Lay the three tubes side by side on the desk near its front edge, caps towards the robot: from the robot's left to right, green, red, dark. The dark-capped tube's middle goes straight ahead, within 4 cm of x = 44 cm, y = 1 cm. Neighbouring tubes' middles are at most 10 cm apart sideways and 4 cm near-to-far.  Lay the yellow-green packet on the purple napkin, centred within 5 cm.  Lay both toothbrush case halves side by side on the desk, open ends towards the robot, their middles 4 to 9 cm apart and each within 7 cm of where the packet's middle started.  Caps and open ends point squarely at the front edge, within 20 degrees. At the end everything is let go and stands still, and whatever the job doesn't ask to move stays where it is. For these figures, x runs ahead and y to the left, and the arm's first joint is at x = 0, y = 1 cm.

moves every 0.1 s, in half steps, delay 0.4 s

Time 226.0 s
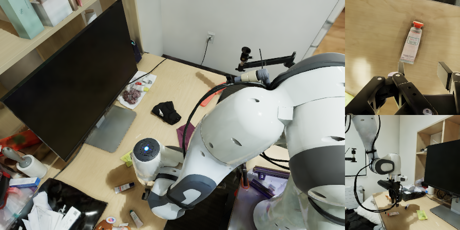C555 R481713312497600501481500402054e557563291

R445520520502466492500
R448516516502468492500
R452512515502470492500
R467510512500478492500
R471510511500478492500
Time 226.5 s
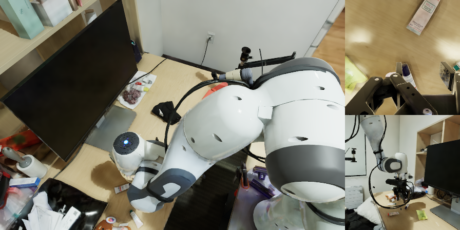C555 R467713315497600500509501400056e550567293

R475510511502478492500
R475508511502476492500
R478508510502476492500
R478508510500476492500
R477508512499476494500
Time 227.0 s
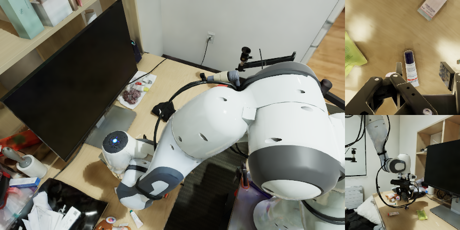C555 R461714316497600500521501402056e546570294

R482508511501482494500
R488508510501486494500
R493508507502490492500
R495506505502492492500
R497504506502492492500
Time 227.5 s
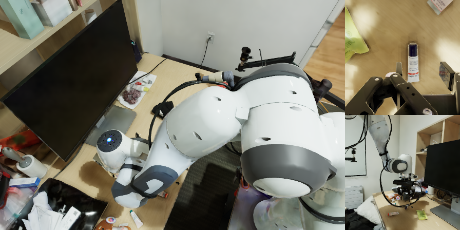C555 R458714317497600500531501405056e544571295

R497504506501492494500
R497504506501494494500
R497504504
R499504504
hold
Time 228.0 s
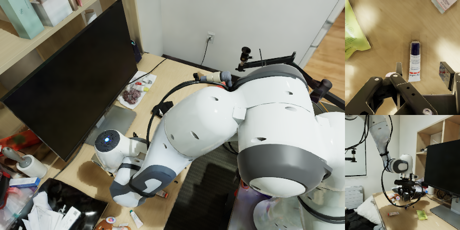C555 R457715318499600501534501406056e543572296

hold
hold
hold
hold
hold
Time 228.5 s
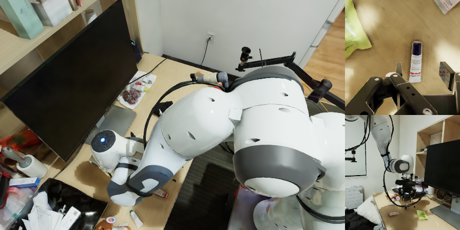C555 R456715318501600501536500407056e542573296

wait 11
R498514498
R495530495
R495550495
R493568497
R488574498
R484572501
R480562500
R477552502
R478536500499500506500
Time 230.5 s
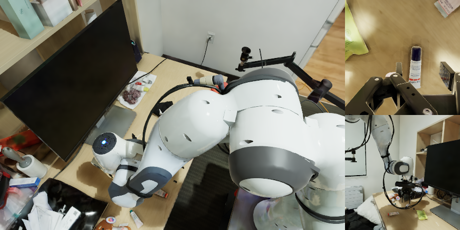C555 R458721318503600500536500407056e540575296

R478524500499500506500
R478518500499500506460
R480514500499502506460
R480514500499502506460
R482516499499502506460
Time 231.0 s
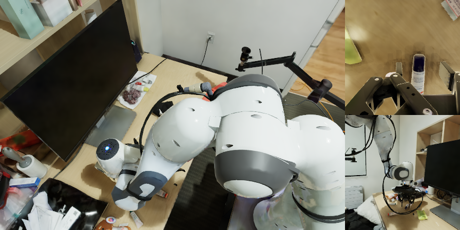C555 R458728318503600501536499407056e536579297

R484514499499502504467
R490512498499502504477
R492508498498502502483
R496510497498502502483
R498510498498502502483
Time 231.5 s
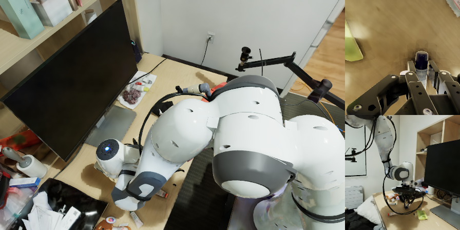C555 R457728318502600501536500407021e535580297

R498508498
R500508498
R500508498
R500508498
R503488496
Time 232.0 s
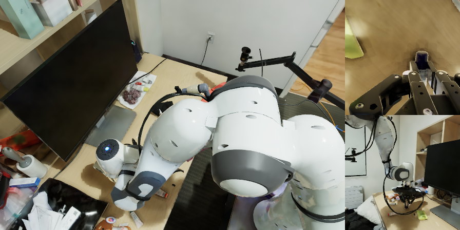C555 R456728318500600501536501407017e535580298

R505468497
R505436497
R507404497
R509408496
R517426495
R526450493
R530470492499502494490
R532478492499502494490
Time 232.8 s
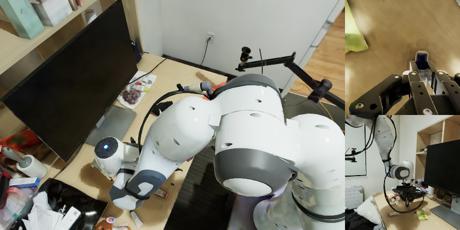C555 R453723319498600501536502407017e537579298

R530478492499502494490
R525476495
R517478495
R511484498
R504494499
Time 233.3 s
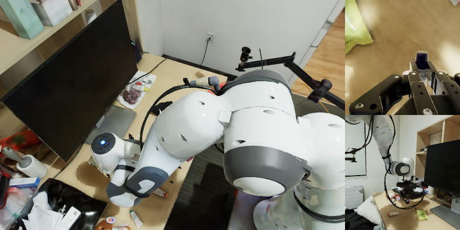C555 R454719318499600501536501407017e540576297

hold
R498506502
R496506501
R494506501
R494506501
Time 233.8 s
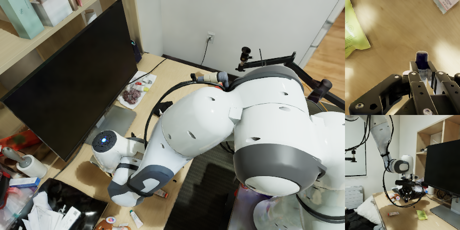C555 R457716318500600500535500406017e542573296

R494506501
R495506503
R495506503
R495504505
R495504505
R493502505
R493502503
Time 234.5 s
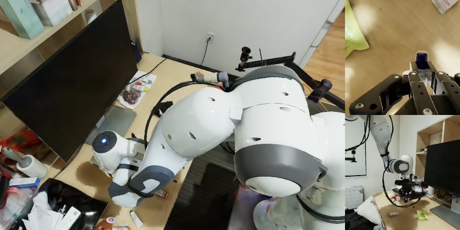C555 R457716317500600500535500406017e542573296

R493500503
R496500501
hold
hold
hold
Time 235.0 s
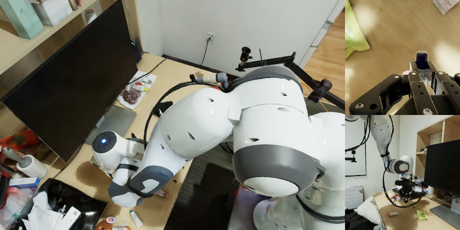C555 R457716317500600500535500406017e542573296

R522500504500516500490
R543500508500532500490
R571500512500542500490
R593496512498544502490
R587488505497536504490
R593482502497536504490
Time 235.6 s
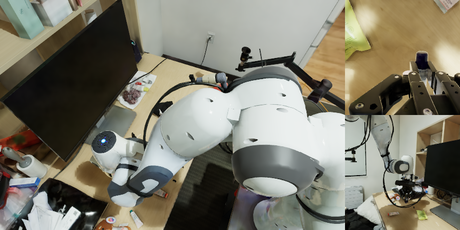C555 R457717318501600501531501405017e542573296

R600478501497540504490
R592478498497536504490
R598480499497538506490
R602482500497540506490
R594482498497536506490
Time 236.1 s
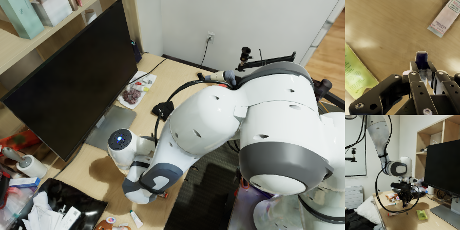C555 R469719323502600502508502400017e545571296

R596492498497538504490
R593500496497538504490
R584504496497536504490
R563516492497532506490
R543520490497526506490
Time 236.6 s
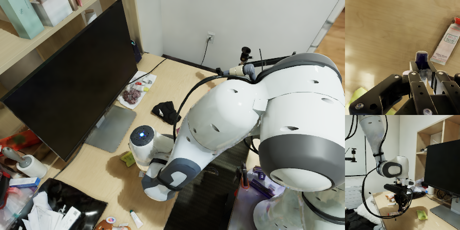C555 R484719326502600502485502401017e552566296

R529524489497522504490
R522526492497518504490
R516522493497512504490
R512522492498508502490
R510520492498506502490
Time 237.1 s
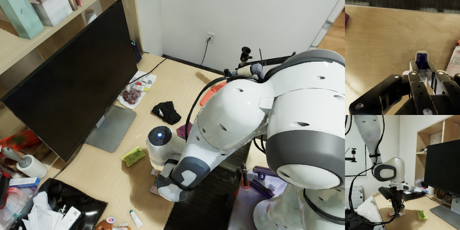C555 R495722327502600501466502406017e554565296

R507520493
R505520493
R507514493
R512510492
R509504494497504504520
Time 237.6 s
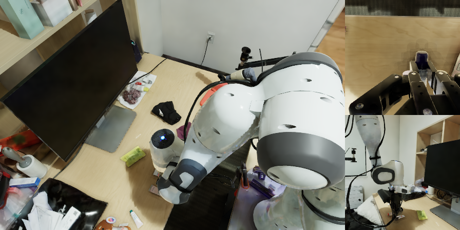C555 R497726327502600501461502408017e551567297

R509502496497504504520
R509500496497504504520
R511500496497502504511
R511500494
R511502494
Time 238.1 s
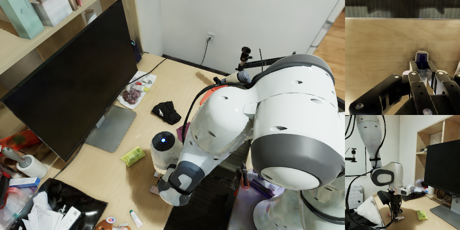C555 R497728326502600501461502408021e549568297

R511500496
R509498498
R504496499
R502496498
R500494498
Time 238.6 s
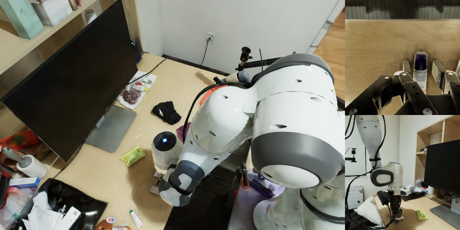C555 R498729326501600501459501409037e550568297

R500494498
R500494500
R500494500
R500496500
hold
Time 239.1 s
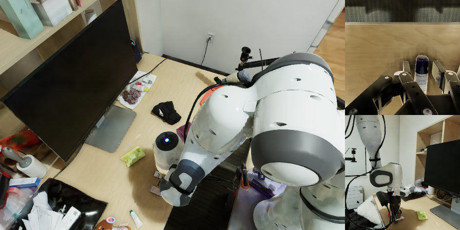C555 R498729326500600500460500408037e550568298

hold
hold
hold
R500480500
R500458500
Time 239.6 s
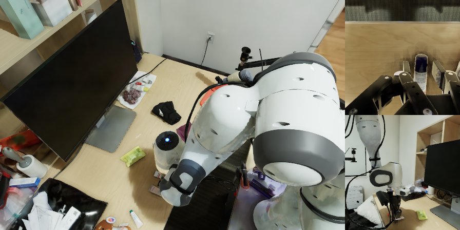C555 R498728326500600500460500408037e552566297

R492428488500490498513
R487404473499480496513
R471414450501472496528
R460434431500470498519
R459458427501470496518
R456484424501470494526
R449500425501468494518
R442508430503468494517
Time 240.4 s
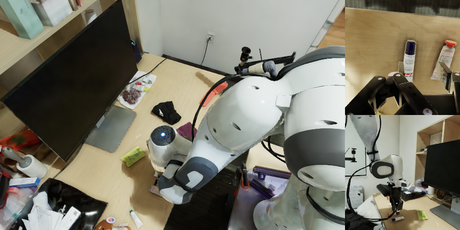C555 R494716322499600500470499405055e559562294

R436514430503468494510
R432520432503466493500
R433524434503466493500
R449524457503476493500
R454524465503476493500
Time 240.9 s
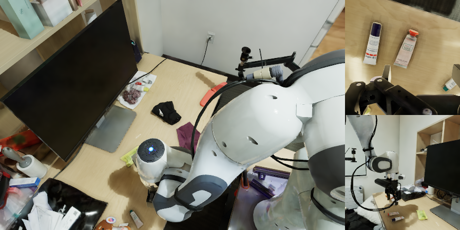C555 R485711307497600499489499401086e562560290

R457522469503476493500
R459520468503476494500
R461520468503478494500
R468520475503482494500
R471520480503482493500
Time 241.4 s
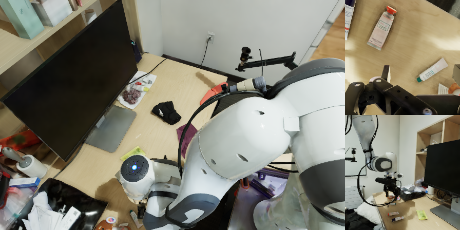C555 R476712296498600499507499400088e557563288

R475520483503482493500
R476518485503482494500
R477518483503482494500
R479518484503480494500
R478518486503482494500
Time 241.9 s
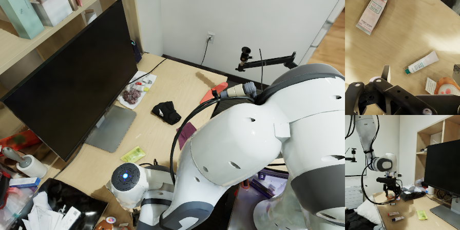C555 R472712291498600499517499401088e554564287

R482518490505464495500
R485518495505444495500
R488518498505430495500
R489518502503424494500
R491516506503446494500
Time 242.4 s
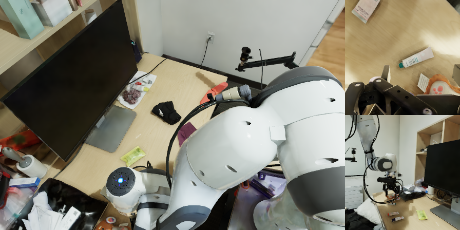C555 R470713288498600499528499404088e553565287

R491516506503468494500
R491516504503484494500
R489516502503492494500
R489516502503494494500
R489516502503496494500
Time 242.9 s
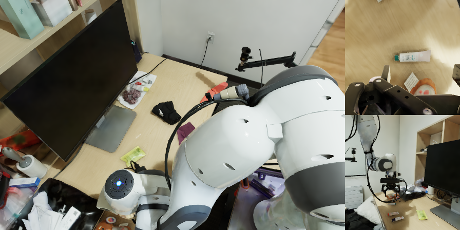C555 R469713287498600499562501422088e552565288

R489516502
R491512502
R496508501
hold
hold
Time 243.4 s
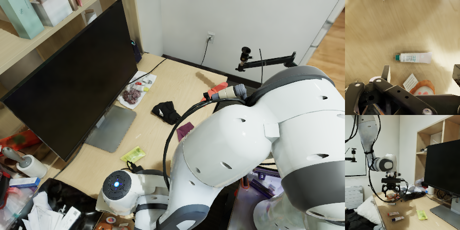C555 R469714287499600500566501425088e551566288

R502494498
R502494498
R502494498
R504494501
R504494501
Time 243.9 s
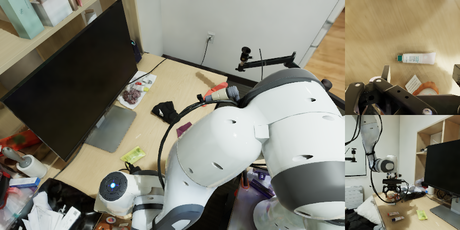C555 R468716288500600500566500425088e549567288

R504494501
R504494501
R504496501
R504496501
R504498501
R504500499
R504500499
R504500499
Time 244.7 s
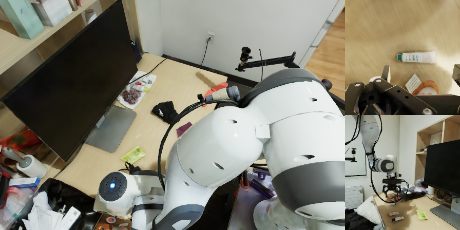C555 R467715288500600501565500424088e549567288

hold
hold
hold
hold
hold
R494520497
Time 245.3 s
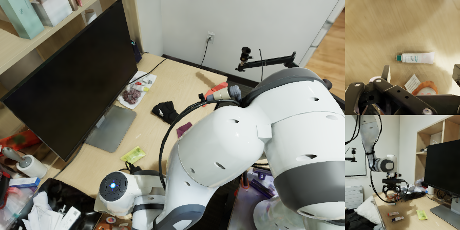C555 R468715288500600501565500424088e549567288

R491540496500502500500
R489558496
R485568495
R478570496
R476556497
R474550499
R474544499
R473540501
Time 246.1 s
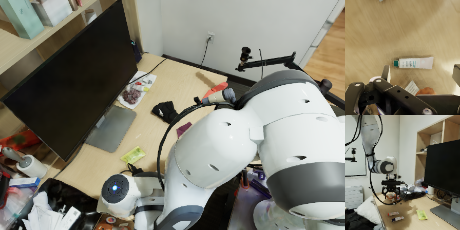C555 R470719287502600501565499424088e547568288

R475540501
R475536501
R477536502
R481536502
R481536502
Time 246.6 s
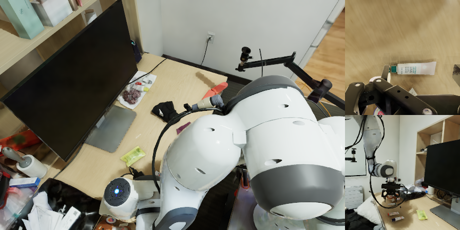C555 R470725287502600500565499424088e543572289

R481532504
R481526504
R479522504
R479520502
R477520502
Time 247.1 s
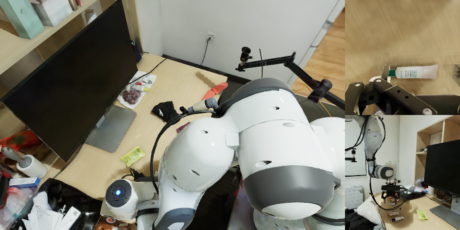C555 R470728286502600500565499424088e541573289

R479520502
R481518502
R487514502
R492508500
R496502501
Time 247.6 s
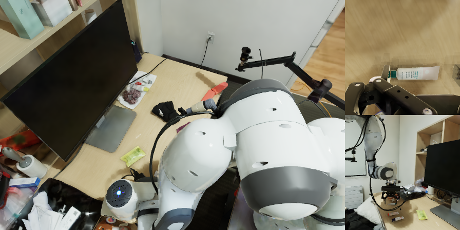C555 R469729287501600500565499424088e540574289

hold
R502496500
R502496500
R504496499
R504496499
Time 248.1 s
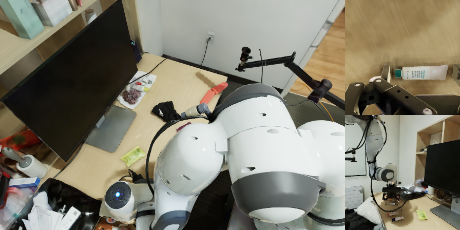C555 R467732287500600501565500424088e538576289

R504496499
R504496499
R504496499
R504496499
R504496499
R504496499
R504496499
R504496501
R504496501
R504496501
R502498500500502500460
R502498500500502500460
R507496505500500500460
R514492513500500500460
R519474518500500500460
R518454522498500500460
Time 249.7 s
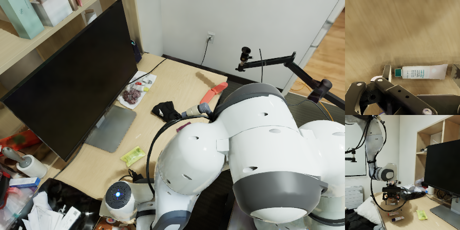C555 R467731287500600501564500424080e538576289

R516422522498500500460
R517398520
R516416511
R516442503
R515474499
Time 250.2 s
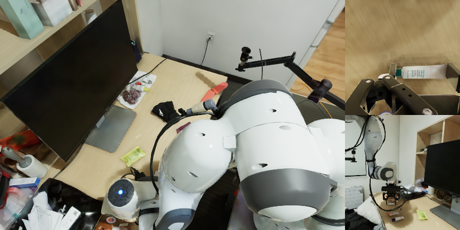C555 R469726289499600501563501423072e542572289

R513496496497496495490
R509504498495496495490
R504504499494498497490
hold
hold
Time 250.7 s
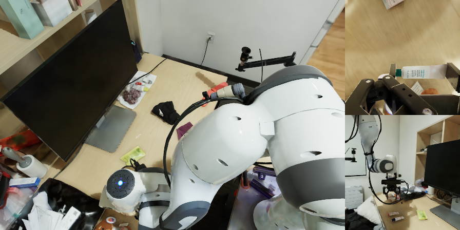C555 R470715291498600502563503423072e551566289

hold
R496502497
R494502497
R494502499
R496502501
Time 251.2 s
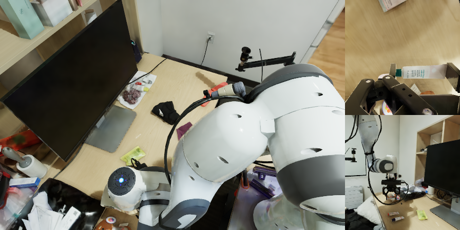C555 R472716291500600500564500423072e551566289

R496502501
R496502501
R496502501
hold
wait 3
R500500500502544498490
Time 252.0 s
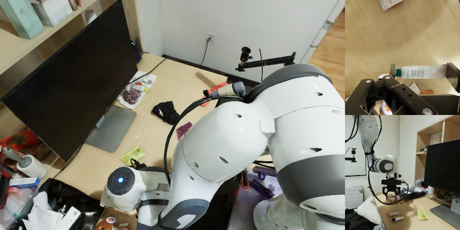C555 R471715290500600500564500423072e551566290

R500500500502588498490
R500498500502622498490
R501498496502638500490
R501498494502644500490
R501498494502648500490
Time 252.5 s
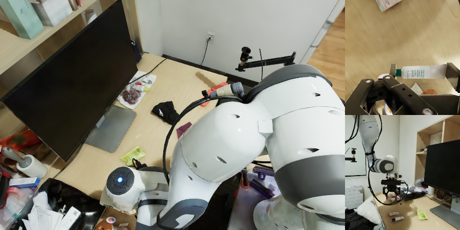C555 R471716291500600500555499417072e550566289

R501498496502648500490
R501498496502650500490
R503500496502650498490
R503500496502650498490
R503500496502650498490
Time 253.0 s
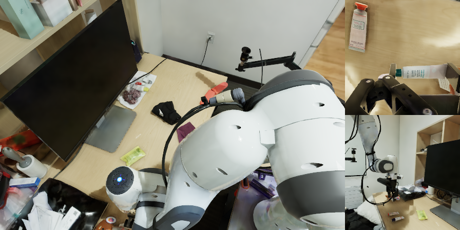C555 R471716291501600499462499408072e550566285

R502500498502650498490
R520500512502622498490
R538500526502592498490
R554520537502572498490
R564534539502558498490
